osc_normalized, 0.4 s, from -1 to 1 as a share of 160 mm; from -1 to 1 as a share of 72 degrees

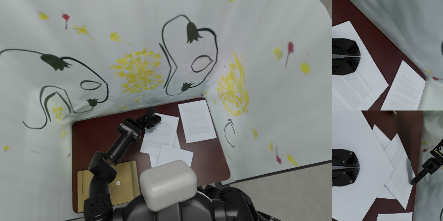R 253 -60 16, 74 40 -54, 47 -88 -1, 0. L 590 18 14, 44 -54 -71, -78 -63 0, 0. Camera 70 -3 1301, 41 -2 -91, -8 -100 -1

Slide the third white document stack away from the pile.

[-0.132, -0.441, -0.008, 0.002, 0.000, 0.002, 1.00, -0.001, 0.000, 0.001, 0.000, 0.000, 0.000, 1.00]
